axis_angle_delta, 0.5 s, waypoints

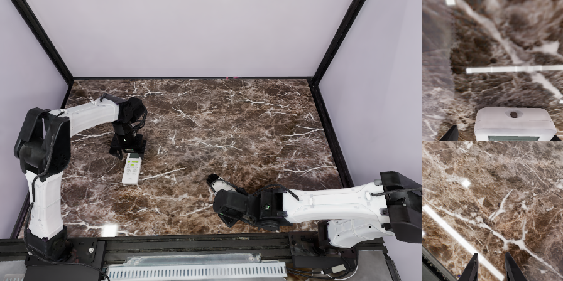R 121 -90 86, 42 37 -83, 67 -74 1, 25. L 325 238 15, -20 2 -98, -2 -100 -2, 76. Camera -114 -30 838, 52 -3 -85, -3 -100 2

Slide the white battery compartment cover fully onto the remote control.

right gripper: 2.4
left position: 0.1 0.0 5.0; rotation: -0.26 -0.80 0.53 0.4; gripper: 7.6
